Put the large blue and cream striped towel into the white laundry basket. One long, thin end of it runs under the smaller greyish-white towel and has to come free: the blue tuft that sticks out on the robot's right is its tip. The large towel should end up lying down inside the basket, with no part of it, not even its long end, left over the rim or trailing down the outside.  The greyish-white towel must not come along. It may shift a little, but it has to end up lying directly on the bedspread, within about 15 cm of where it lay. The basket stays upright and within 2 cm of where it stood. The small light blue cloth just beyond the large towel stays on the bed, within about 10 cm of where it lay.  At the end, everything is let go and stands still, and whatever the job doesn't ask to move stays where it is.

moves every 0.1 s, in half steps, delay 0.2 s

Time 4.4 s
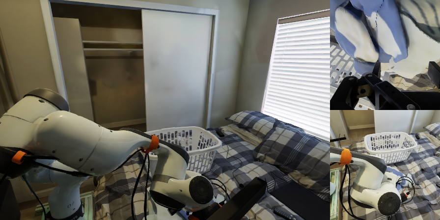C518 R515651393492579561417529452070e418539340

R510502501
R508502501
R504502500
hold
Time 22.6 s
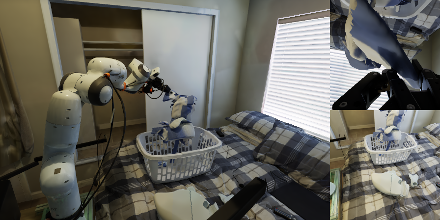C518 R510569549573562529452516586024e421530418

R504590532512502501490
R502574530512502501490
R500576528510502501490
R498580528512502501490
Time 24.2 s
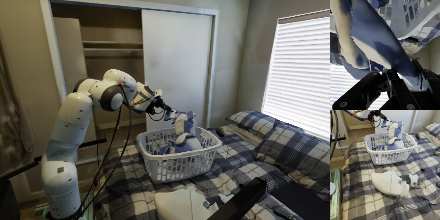C518 R511603555572562532453509588024e429537425

R491534513508500503490
R493528513508500503490
R493522512508500503490
R493518512508500503490
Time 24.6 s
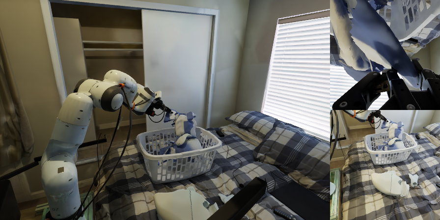C518 R510605555572562532453508588024e429537426

R493516512506500502490
R493516512506500502490
R495514510
R497510508
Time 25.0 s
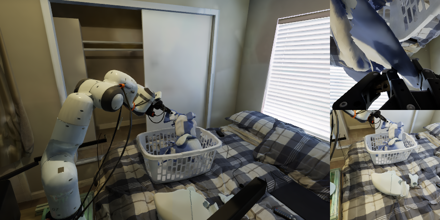C518 R510606556571562533453507588024e429538426

R500506504
hold
hold
hold
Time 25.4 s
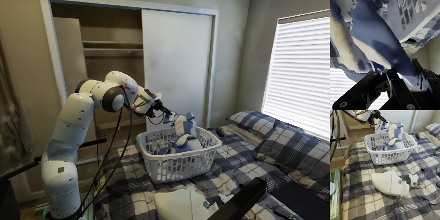C518 R510608556571562534453505588024e430538427

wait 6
R492526505502500500490
R481554509506500502490
R479558508506500502490
R475576508506500504490
R473584510506500506490
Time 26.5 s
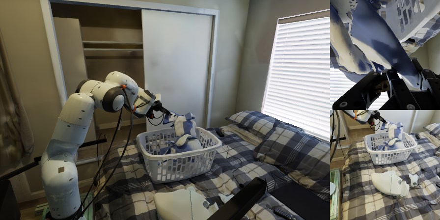C518 R508612558571561535453504588024e430539428

R477570506506500504490
R477574508506502504490
R477570508506502504490
R477568508506500504490
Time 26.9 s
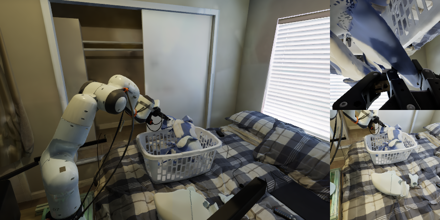C518 R505622559570561537453501588024e432542430

R481550507506500504490
R486544505506500504490
R488538503504500504490
R488536503
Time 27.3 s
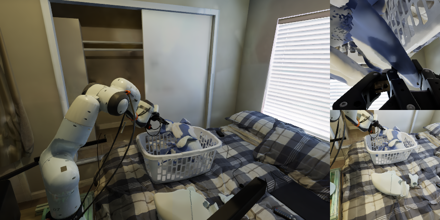C518 R503630561569561538453498588024e433544433

R488534503504500504490
R488530505
R488528505
R490528505
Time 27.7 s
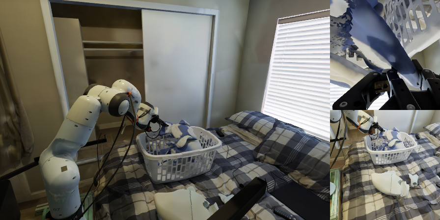C518 R502634561569561539453497588024e433546434

R490528505504502504490
R490524505
R492518505
R494512506
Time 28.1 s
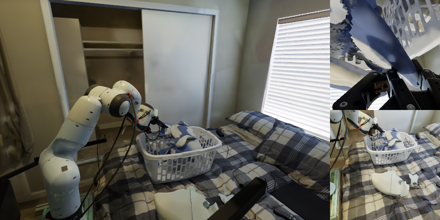C518 R501637561569561539453497588023e434547435

R494508504
R496508504
R496508504
R496506504
